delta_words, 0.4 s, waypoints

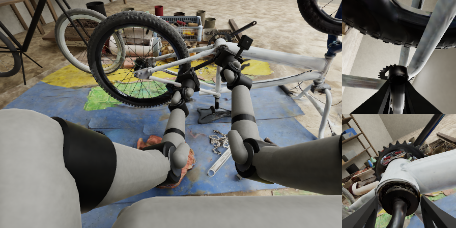R 229 344 714, -2 0 100, 88 47 2, 52. L 92 415 681, 24 -13 96, -46 -89 -1, 16. Base. Camera 786, -1 72 70, 100 1 0

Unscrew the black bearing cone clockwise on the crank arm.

R up 1 tipleft 2 close 17 L right 0 tipaway 0 close 7 B500500500
